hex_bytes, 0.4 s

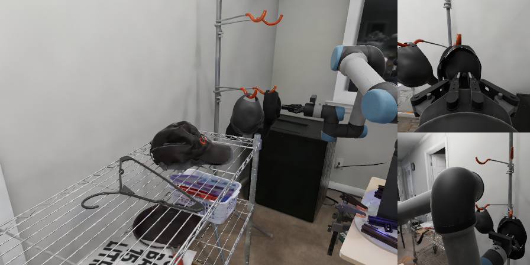R 495 386 1508, -88 0 47, 47 0 88, 19. Camera 406, 0 34 94, 100 0 0

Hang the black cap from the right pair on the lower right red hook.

7D87FC80D800800800FFC
